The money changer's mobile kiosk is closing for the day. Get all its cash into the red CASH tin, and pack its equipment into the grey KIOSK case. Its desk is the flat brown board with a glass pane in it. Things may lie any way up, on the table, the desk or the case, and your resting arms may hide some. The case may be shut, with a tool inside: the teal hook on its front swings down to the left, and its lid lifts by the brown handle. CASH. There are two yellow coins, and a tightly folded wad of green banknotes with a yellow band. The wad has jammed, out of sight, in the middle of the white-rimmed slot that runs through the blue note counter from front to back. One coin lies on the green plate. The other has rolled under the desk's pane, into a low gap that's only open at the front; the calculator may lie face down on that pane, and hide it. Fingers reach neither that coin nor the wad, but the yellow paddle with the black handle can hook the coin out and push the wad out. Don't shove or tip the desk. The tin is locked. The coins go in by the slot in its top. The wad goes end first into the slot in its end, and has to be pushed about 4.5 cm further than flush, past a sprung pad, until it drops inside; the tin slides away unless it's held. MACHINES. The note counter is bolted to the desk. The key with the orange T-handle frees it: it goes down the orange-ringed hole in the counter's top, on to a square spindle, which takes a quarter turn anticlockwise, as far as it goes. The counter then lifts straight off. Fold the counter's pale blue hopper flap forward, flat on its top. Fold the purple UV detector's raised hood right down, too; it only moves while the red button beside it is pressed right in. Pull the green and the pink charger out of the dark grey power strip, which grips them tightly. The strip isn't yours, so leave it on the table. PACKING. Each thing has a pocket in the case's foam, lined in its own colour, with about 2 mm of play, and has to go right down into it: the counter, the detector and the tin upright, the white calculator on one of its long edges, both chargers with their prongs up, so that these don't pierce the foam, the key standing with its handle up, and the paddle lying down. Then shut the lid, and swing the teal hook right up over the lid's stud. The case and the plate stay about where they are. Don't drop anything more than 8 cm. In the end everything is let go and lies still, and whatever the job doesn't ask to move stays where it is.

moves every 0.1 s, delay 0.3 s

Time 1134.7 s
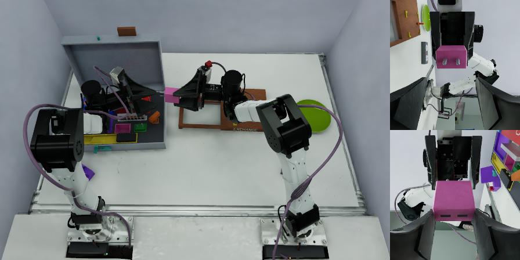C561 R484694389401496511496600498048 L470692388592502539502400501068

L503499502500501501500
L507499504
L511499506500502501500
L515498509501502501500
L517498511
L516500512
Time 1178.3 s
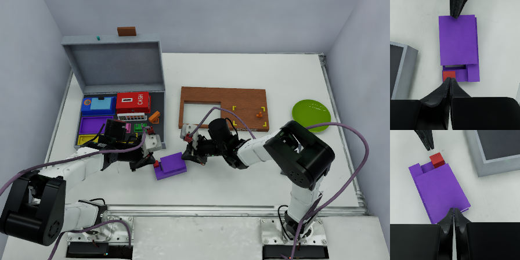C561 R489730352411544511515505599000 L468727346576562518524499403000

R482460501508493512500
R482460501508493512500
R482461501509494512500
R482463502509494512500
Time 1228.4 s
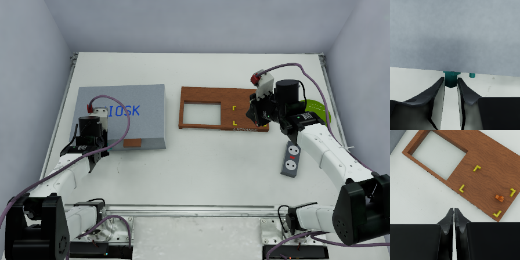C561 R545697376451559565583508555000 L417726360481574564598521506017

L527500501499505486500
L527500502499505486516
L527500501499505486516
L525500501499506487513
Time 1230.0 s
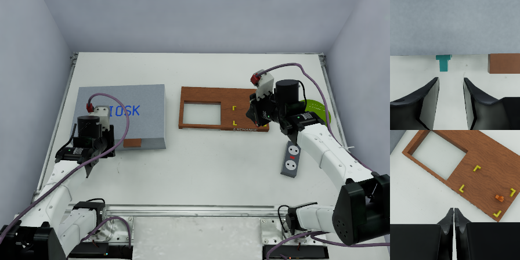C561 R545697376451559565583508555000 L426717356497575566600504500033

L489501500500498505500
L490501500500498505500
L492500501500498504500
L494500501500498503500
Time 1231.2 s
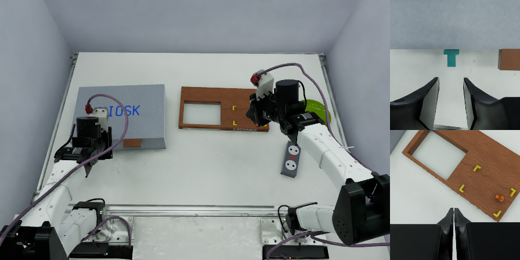C561 R545697376451559565583508555000 L424719354492577564600508502033

hold
hold
hold
hold
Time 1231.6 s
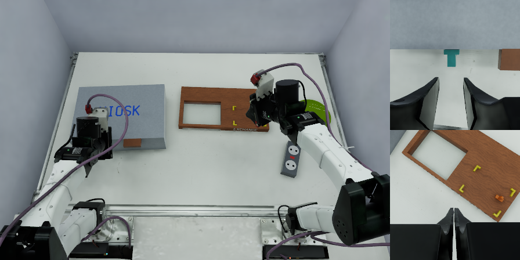C561 R545697376451559565583508555000 L424719354492577564600508502033

hold
hold
hold
hold
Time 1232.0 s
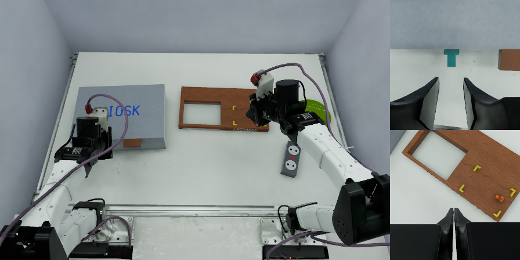C561 R545697376451559565583508555000 L424719354492577564600508502033

hold
hold
hold
hold
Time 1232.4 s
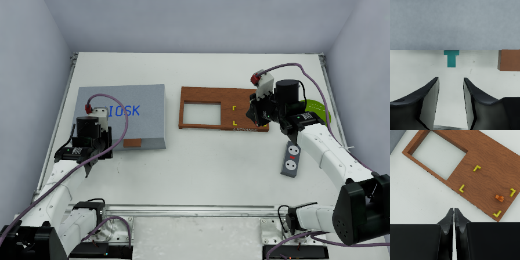C561 R545697376451559565583508555000 L424719355493577564600508502033

done
